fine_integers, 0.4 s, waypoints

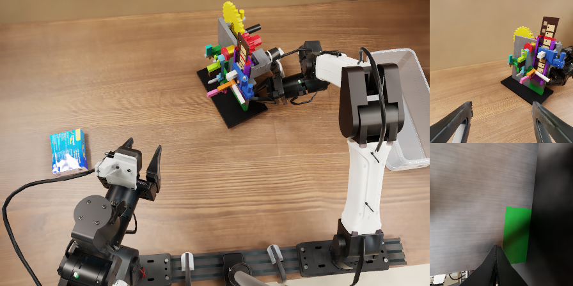R 419 -81 54, -1 95 -32, 21 -31 -93, 0. L 217 170 243, 93 -34 -14, -34 -94 0, 57. Camera -41 47 891, 37 -2 -93, -8 -100 -1
41913,-8082,5401,-18881,-2076,-1313,0,21659,17046,24314,21780,-3777,18986,5677

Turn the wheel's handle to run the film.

40260,-5641,6045,-18415,-2236,-841,0,21659,17048,24316,21762,-3783,19002,5748
